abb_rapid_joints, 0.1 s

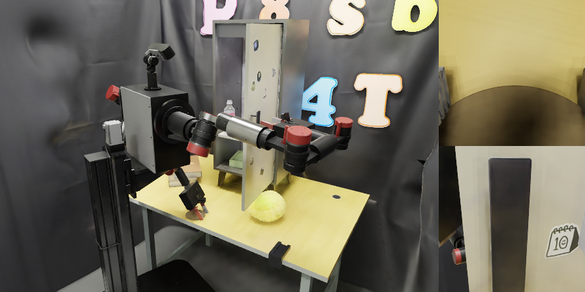R joints -26 13 30 -88 -2 -89 94, 325 -342 556, -15 99 7, 99 15 0, 69. L joints -60 -110 146 -95 31 62 9, 219 -19 15, 28 -42 -86, -83 -56 0, 60. Camera -550 -1216 902, 55 76 -34, 81 -59 0
T_ROB_R: MoveAbsJ [-26.4,13.3,30.4,-87.6,-2.2,-89.3,94.5], vmax, fine, tool0;
T_ROB_R: g_MoveTo 68.9;
T_ROB_L: MoveAbsJ [-59.8,-109.6,146.1,-95.2,31.0,61.7,8.6], vmax, fine, tool0;
T_ROB_L: g_MoveTo 60.2;

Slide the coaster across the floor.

T_ROB_R: g_MoveTo 70.0;
T_ROB_L: MoveAbsJ [-58.4,-107.9,146.3,-97.7,31.0,61.9,9.0], vmax, fine, tool0;
T_ROB_L: g_MoveTo 60.0;
